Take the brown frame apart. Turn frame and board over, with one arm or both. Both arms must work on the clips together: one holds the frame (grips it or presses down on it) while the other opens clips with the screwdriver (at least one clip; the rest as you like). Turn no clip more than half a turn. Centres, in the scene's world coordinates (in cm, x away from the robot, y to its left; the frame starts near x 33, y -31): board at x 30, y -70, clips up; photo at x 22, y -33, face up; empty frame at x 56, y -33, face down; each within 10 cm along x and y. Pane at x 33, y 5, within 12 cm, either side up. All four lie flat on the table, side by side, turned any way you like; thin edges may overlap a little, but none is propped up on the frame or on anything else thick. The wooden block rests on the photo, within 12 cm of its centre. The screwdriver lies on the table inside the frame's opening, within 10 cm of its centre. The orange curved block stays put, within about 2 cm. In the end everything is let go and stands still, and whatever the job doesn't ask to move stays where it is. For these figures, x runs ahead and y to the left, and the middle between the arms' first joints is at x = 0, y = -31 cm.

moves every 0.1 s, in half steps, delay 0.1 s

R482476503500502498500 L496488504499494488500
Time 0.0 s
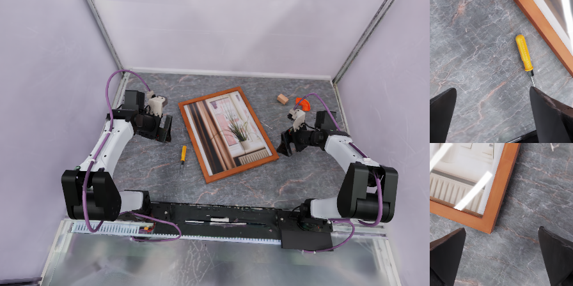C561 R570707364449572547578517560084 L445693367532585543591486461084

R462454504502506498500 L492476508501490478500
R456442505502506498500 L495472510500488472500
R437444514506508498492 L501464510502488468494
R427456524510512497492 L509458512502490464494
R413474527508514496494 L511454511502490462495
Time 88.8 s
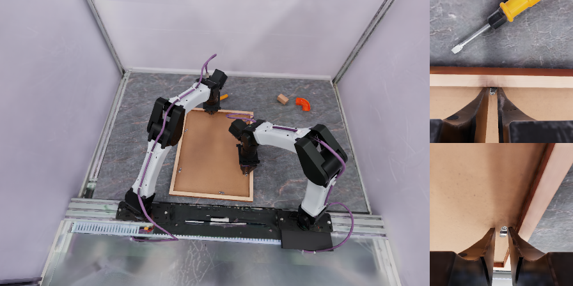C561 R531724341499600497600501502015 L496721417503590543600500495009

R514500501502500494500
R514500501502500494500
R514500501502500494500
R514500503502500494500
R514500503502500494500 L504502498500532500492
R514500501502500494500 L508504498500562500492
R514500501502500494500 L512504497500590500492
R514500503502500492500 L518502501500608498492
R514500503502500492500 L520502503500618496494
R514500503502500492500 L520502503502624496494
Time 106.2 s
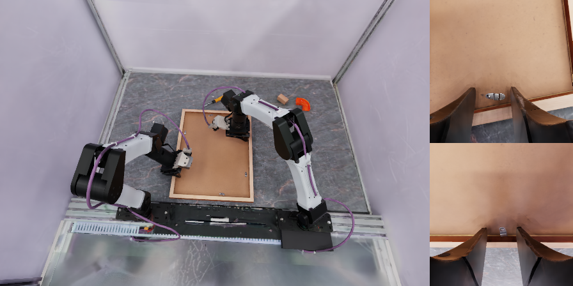C561 R532724382502600499508501600034 L465721339565574483476499403039

R498506500 L496512496
R498506500 L496510496
R498506500 L496506496
R498506500 L494502496
R498506500 L492502496500502504495
R498506500 L492504496500502504495
R498506500 L492508496
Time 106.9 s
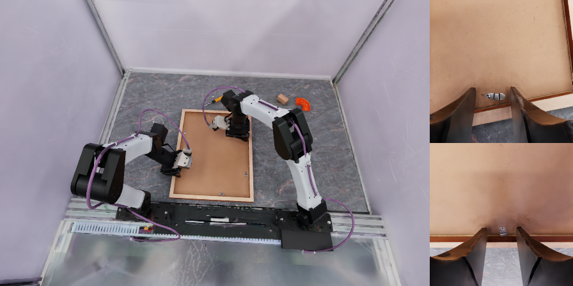C561 R532724382502600499508501600034 L465721339565574483476499403037

R498506500 L492512496
R498506500 L492512496
R498506500 L492512496
R498506500498498500466 L492512496500502504466
R498506500498498500466 L492512496500502504466
R498506496496498502478 L492512498500502504478
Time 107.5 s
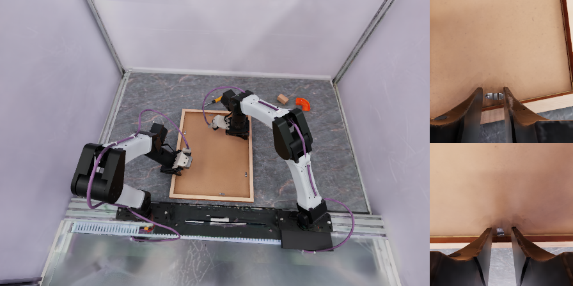C561 R532724382503600500509500600007 L465721339566573483476499403021

R500506496496498502494 L490512499500502506480
R500506498498498502494 L490512499500502506480
R500506498498498502494 L490512499502502506480
R500506498498534502494 L490512499502502506490
R502504496496568502494 L490512499502502506490
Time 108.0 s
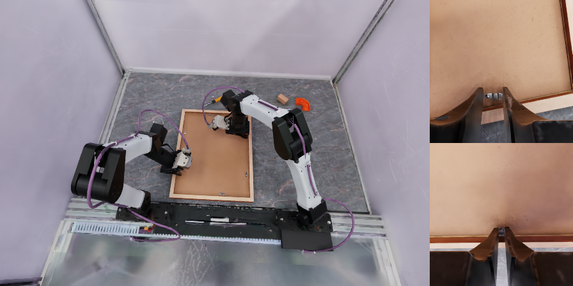C561 R532724382503600500509500600007 L465721339566573483476499403021

R502504498496600502494 L490512499500502508490
R502504498496618504494 L490512499500502508490
R504504498496628504494 L490512499500502508490
R504504496498632504494 L490512499500502508490
R502504496496634504494 L490512499502502508490
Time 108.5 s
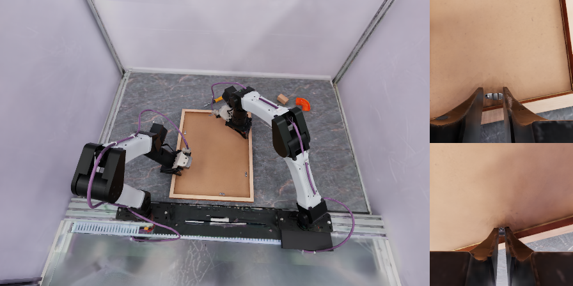C561 R532724383503600500560498580007 L465721339566573483476499403021

R502504494496634504494 L490512499500502508490
R502504496496634504494 L490512499500502508490
R502506494496634504494 L490512499500502508490
R500506492496600502494 L490512499502502508490
R499504490494564502494 L490512499500502508490
